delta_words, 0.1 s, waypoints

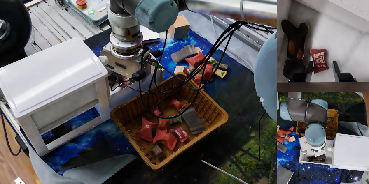R -31 693 566, 0 100 -7, 84 -4 -53, 40. Camera 724, 1 79 61, 100 -1 0

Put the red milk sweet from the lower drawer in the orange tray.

R right 4 up 2 tipaway 0 open 1
